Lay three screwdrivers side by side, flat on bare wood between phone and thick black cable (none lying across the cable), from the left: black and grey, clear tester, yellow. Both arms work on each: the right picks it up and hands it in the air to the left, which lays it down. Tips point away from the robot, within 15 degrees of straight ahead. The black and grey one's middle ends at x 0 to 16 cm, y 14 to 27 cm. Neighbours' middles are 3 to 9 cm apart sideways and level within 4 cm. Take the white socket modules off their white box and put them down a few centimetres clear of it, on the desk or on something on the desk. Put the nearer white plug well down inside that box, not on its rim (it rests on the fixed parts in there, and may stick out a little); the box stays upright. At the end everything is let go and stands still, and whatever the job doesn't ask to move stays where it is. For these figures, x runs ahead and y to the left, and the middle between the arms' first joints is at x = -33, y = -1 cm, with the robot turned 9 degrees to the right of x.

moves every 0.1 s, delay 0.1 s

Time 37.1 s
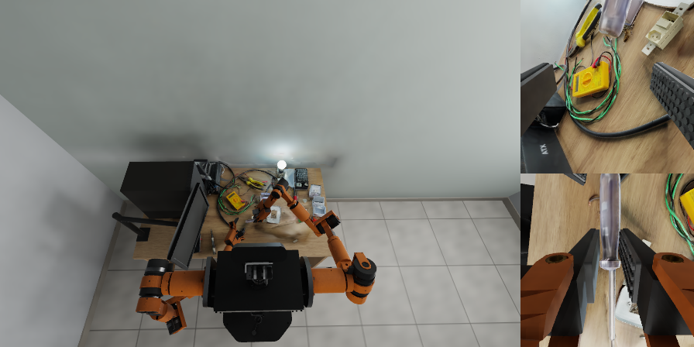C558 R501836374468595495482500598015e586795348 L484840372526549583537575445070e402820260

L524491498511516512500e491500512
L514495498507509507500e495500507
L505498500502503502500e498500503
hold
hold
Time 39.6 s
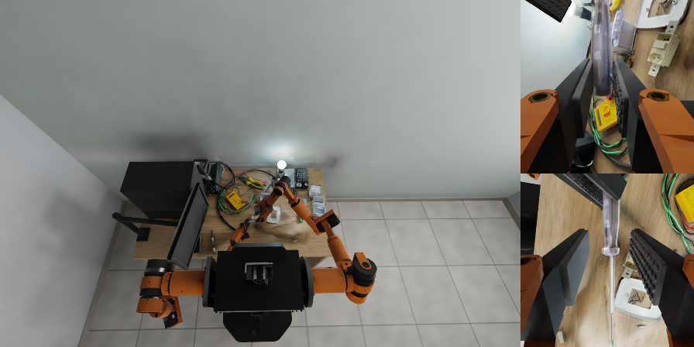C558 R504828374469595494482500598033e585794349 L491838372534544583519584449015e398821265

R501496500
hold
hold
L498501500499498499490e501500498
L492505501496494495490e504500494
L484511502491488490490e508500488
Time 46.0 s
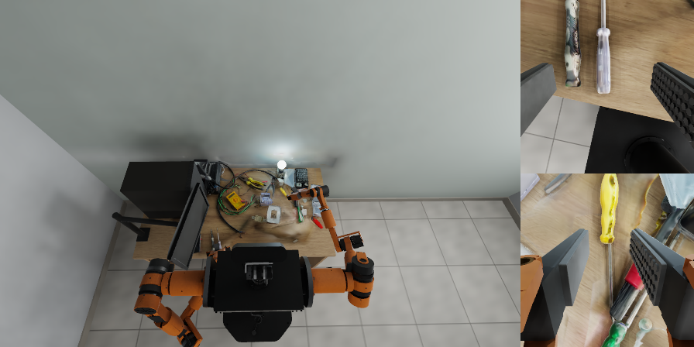C558 R560866430474588539582500557033e614808330 L447866338490591541597500525071e421815239

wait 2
R497508505e494500502
R490527516500503501500e481500505
R484540520500505501500e472500507
R486533513e477500505
R493514504e490500503
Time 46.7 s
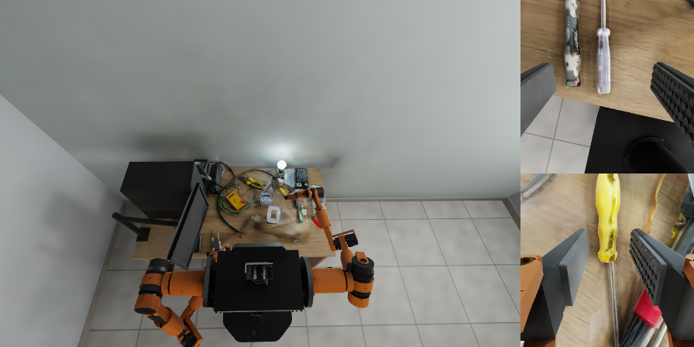C558 R555878436475588539584500553033e608809332 L447866338490591541597500525071e421815239

R498503500
hold
hold
hold
R501500501500500499466
R502500501500501499466
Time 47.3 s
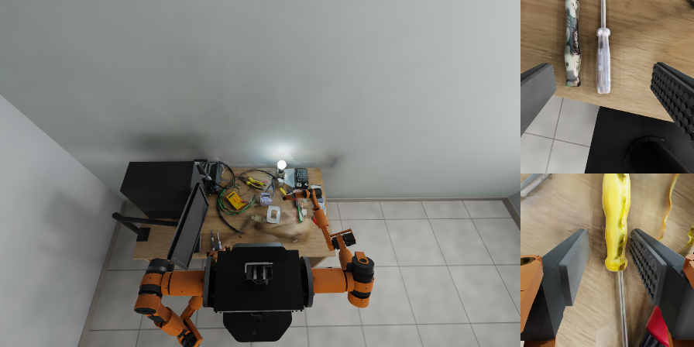C558 R554880437475588540584500554021e605809332 L447866338490591541597500525071e421815239

R502500501500501500479
R503501501500500500485
R502500501500500499485
R502500500500500499485
R498499498
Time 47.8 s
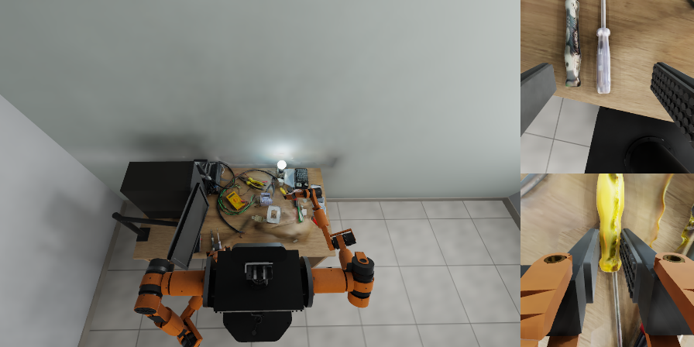C558 R555880437476588540585499553016e606809332 L447866338490591541597500525071e421815239

R493496495
R501476487
R511458479
R511451483
R509452488
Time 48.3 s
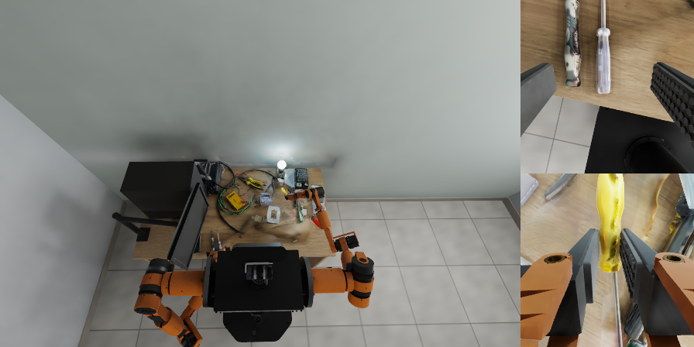C558 R557865430476589540585499553016e609809330 L447866338490591541597500525071e421815239

R505473494
R501493499
hold
hold
hold
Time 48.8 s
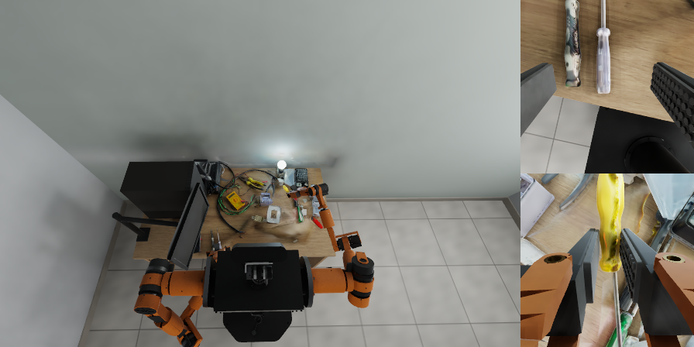C558 R557857429476588540585499553016e611808331 L447866338490591541597500525071e421815239

R489498495499496500490e496499502
R458491480498484500490e487497508
R423482459497470499490e475494514
R404473439496459498490e465491519
R403467424497452497490e460488521
R415465415499449497490e460486519
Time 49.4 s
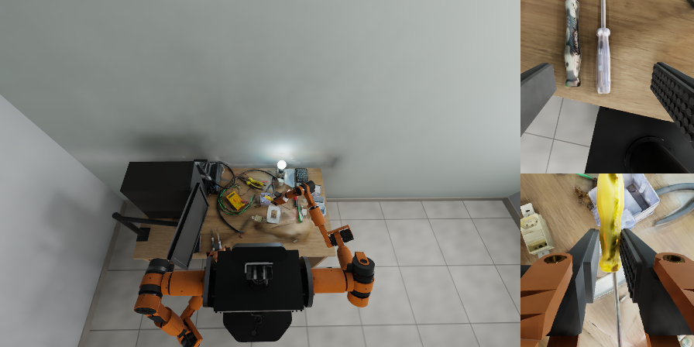C558 R525849407463591519548501588016e601806337 L447866338490591541597500525071e421815239

R436468419500453497490e464486515
R458475434500463497490e471488511
R478485460500478498490e482492506
R492494486500492500490e494497502
R499499498
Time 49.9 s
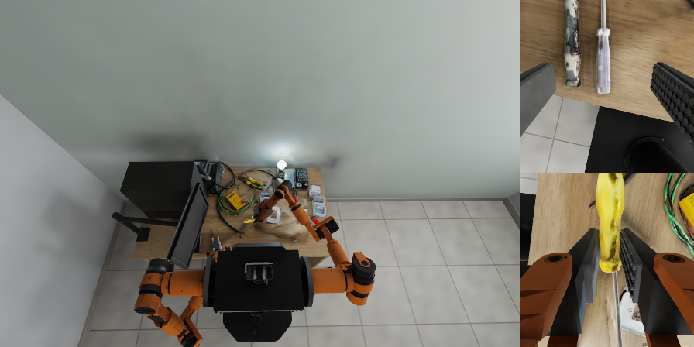C558 R500836373463593493483500598016e585800343 L447866338490591541597500525071e421815239

hold
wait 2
L502499503501502501500e498500501
L506496512504508502500e495502504
L510491523507515505500e492504508
L515486531510521508500e489505513
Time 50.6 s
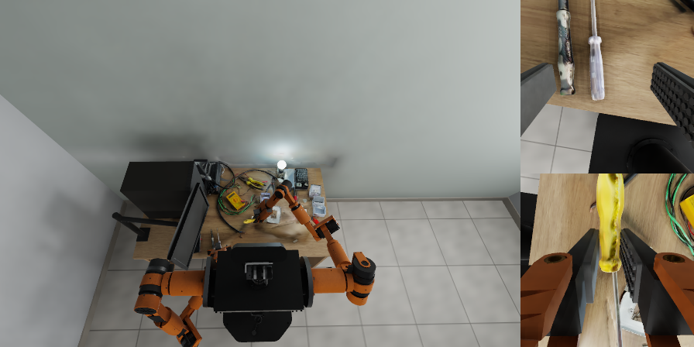C558 R500836373463593493483500598016e585800343 L450865343492588547599502513071e419816242

L522481537513527511500e486506516
L527478539515530513500e484506519
L531475539517532515500e482506522
L535472536518534518500e481506523
L538472531519534520500e482505524
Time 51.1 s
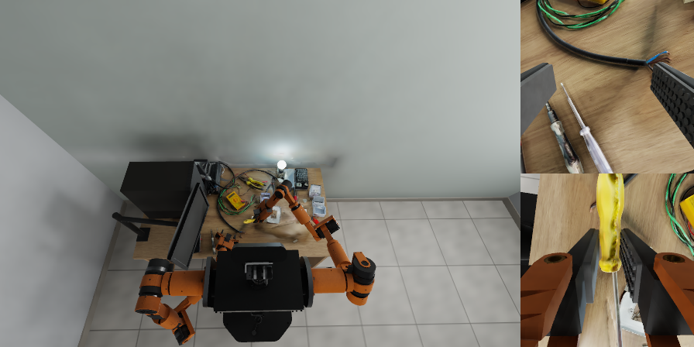C558 R500836373463593493483500598016e585800343 L465852363506570571585534460071e411819251

L539473525519532520500e481504523
L539476517519530520500e482503522
L537479511518528519500e483501520
L532483506516524518500e485501518
L526487503514519514500e488500515
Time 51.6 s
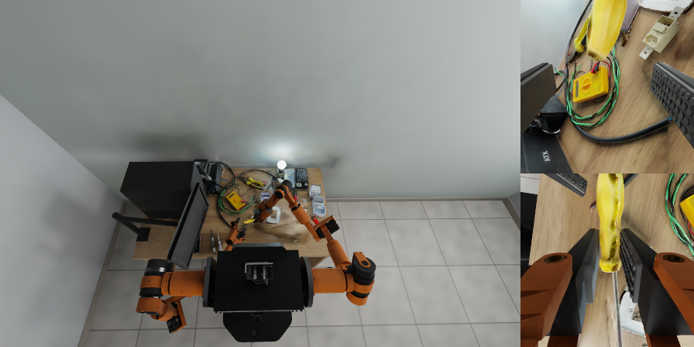C558 R500836373463593493483500598016e585800343 L486840372527549583534575444071e402821261

L519491501510514510500e491500511
L511495500506508506500e495500507
L504498500502503502500e498500503
hold
hold
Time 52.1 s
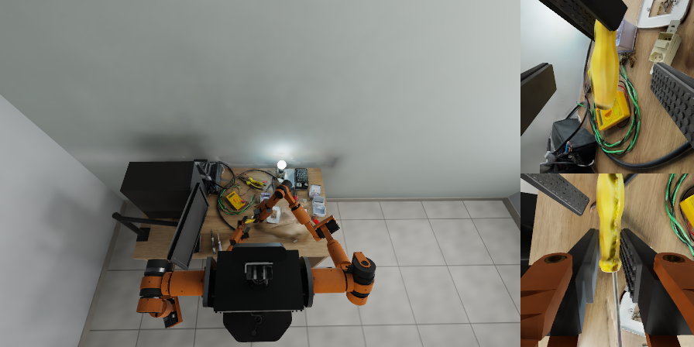C558 R500836373463593493483500598016e585800343 L491837373534544583518584449071e398821265

hold
hold
L500500500500500500460
L500500500500500500460
L500500500500500500460
L500500500500500500460
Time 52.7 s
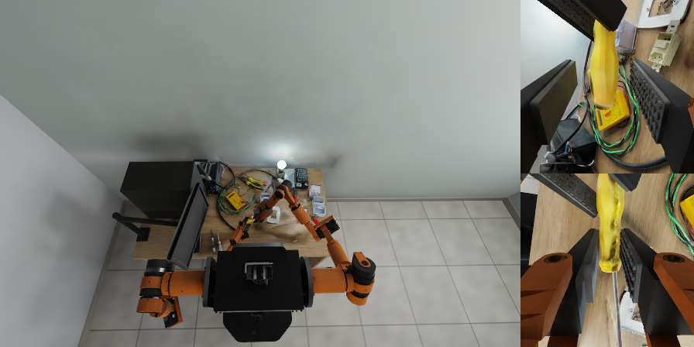C558 R500836373463593493483500598016e585800343 L491837372534544583518584448024e398821265

L500500500500500500476
L500500500500500500480
L500500500500500500480
L500500500500500500480
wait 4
R500500500500500500540
R501499500500500500540
R503492501501500500540
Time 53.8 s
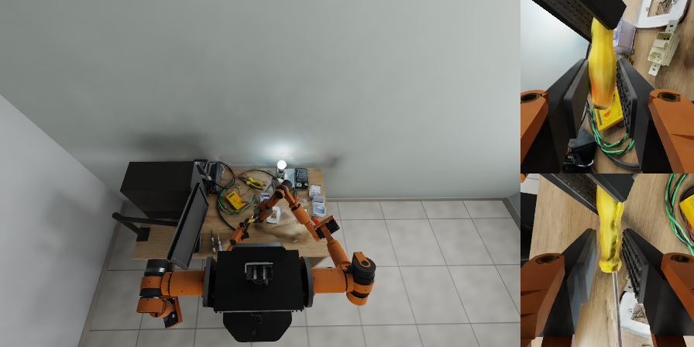C558 R500836373463593493483500598031e585799343 L491837372534544583518584448021e398821265

R505486501500500500532
R509478501500500500518
R512471502500500500509
R507482502
R502496501e496500499
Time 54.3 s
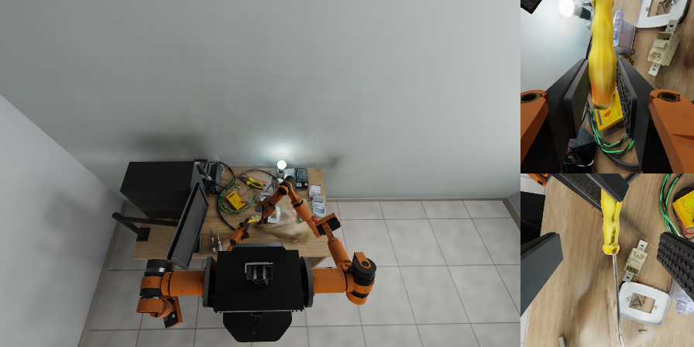C558 R504825374463593494482499598071e586797346 L491837372534544583518584448021e398821265

Re495502497
hold
hold
hold
L499502500499498499490e502500498
L495505500496495496490e505500496
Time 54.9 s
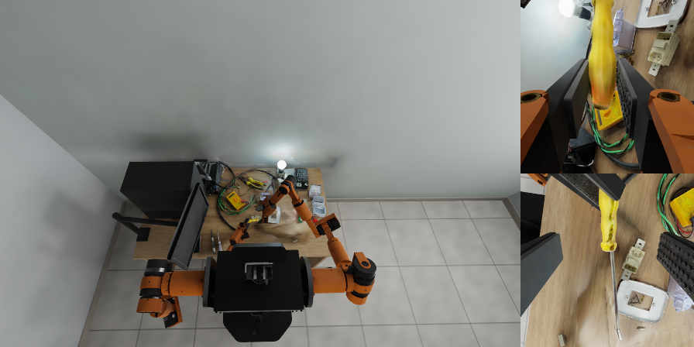C558 R505826374463593494482500598071e585797346 L491837373533544583519583448021e399821265

L490510501493491492490e507500493
L485515500490486489490e511500490
L481520498487482487490e514500487
L478524495485479484490e517500484
L475528491484476483490e518499482
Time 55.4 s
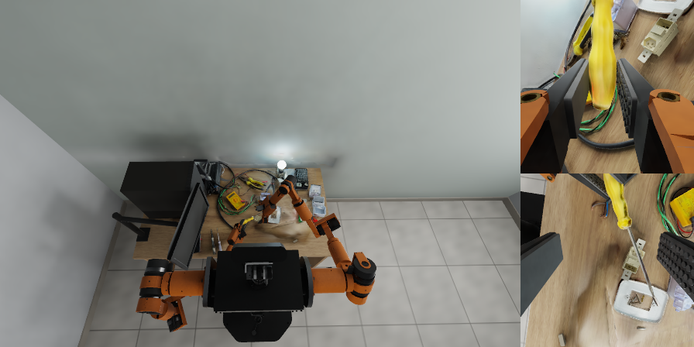C558 R505826374463593494482500598071e585797346 L483844372522553582548567444021e404821261

L472531486483473482490e520498481
L473533481482471482490e521497480
L474535476483470483490e522496481
L476534472484470483490e521495480
L478533467484470485490e521494480
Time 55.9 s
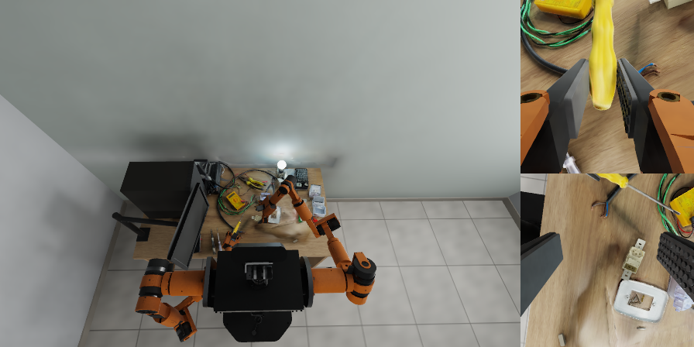C558 R505826374463593494482500598071e585797346 L467864361502575567594522473021e416819250

L481530465485471487490e520494483
L484526465487474489490e517494485
L487523467489477491490e515494486
L490518472491481494490e513495489
L493512479493486496490e511496493
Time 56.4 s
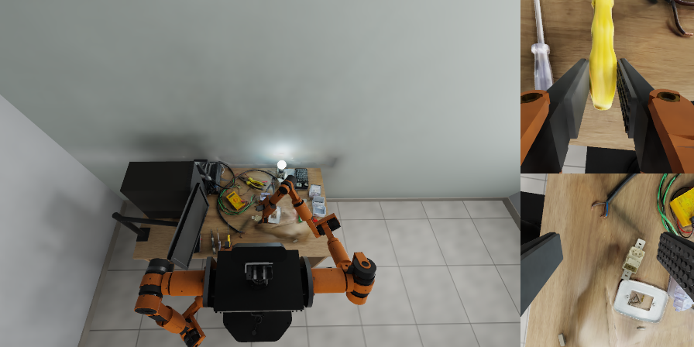C558 R505826374463593494482500598071e585797346 L459877345492588547599502514021e424816242

L497507487496492497490e506498496
L500503495498498499490e502499498
hold
hold
hold
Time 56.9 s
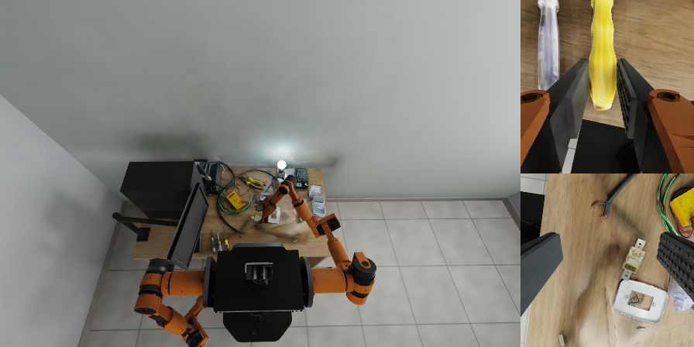C558 R505826374463593494482500598071e585797346 L458880340490591541597499524021e426815240

hold
L499501500
L500502500
L500502500
L500502500e486505509
L500503500e483506511
L499503501
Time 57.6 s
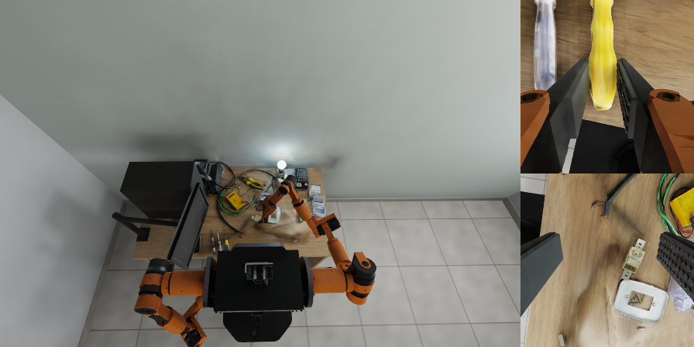C558 R505826374463593494482500598071e585797346 L458881340491591541597499524021e424816242

L500503500
L500502500
L500500500
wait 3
L500498500500500500514
L500496500500500500512
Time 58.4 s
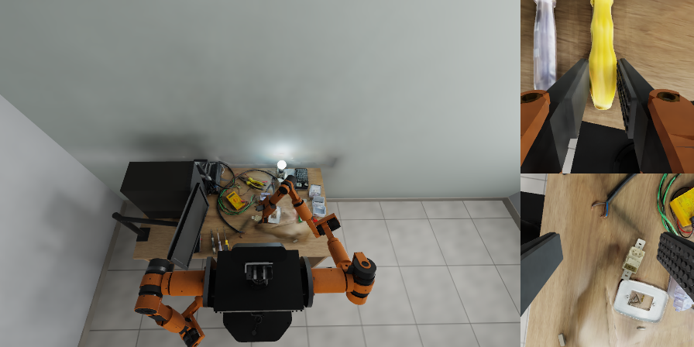C558 R505826374463593494482500598071e585797346 L458881340490591541597499524021e423817244

L500480500500500500510
L500464500e502503509
L500456501e505504513
L499455501
L500475500
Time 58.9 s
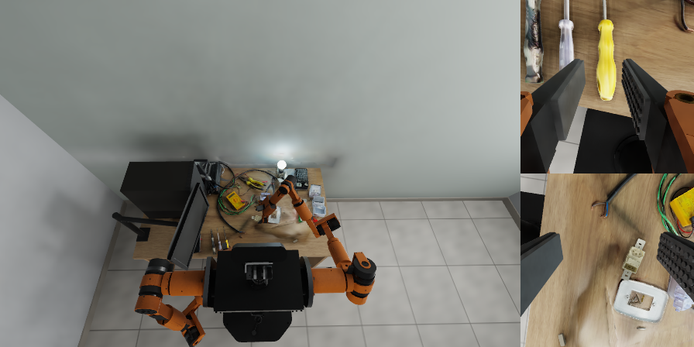C558 R505826374463593494482500598071e585797346 L458864340490591540597500524030e425817246

L501494500
hold
hold
R500501507e500499501
R502507524501502502500e501499501
R507515544501504504500e503500500
